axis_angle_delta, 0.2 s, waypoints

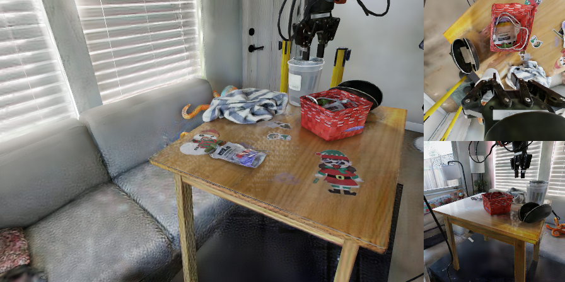R 586 -103 176, 1 -4 -100, 28 96 -3, 46. Camera 145 595 334, 71 -52 -47, -61 -79 -6

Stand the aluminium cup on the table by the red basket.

position: 6.2 -4.3 0.4; rotation: 0.86 0.42 0.28 2.2; gripper: 4.6
